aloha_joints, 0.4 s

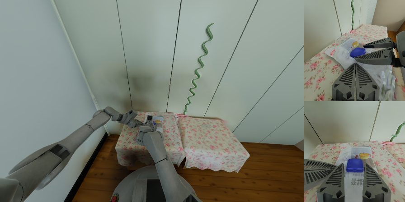R joints -53 20 -29 -102 12 -48 -51, 571 19 54, 76 -12 -64, -16 -99 -1, 80. L joints 25 40 30 -84 -10 25 -58, 578 89 40, 27 -69 -67, -93 -36 0, 0. Base. Camera 41 25 655, 84 -1 -54, 0 -100 1
[0.444, 0.691, 0.520, -1.465, -0.182, 0.437, -1.018, 0.00, -0.928, 0.352, -0.510, -1.772, 0.201, -0.842, -0.882, 0.67, 0.000, 0.000, 0.000]

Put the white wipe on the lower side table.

[0.441, 0.691, 0.524, -1.462, -0.178, 0.440, -1.018, 0.00, -0.965, 0.344, -0.556, -1.850, 0.194, -0.892, -0.905, 0.67, 0.000, 0.000, 0.000]
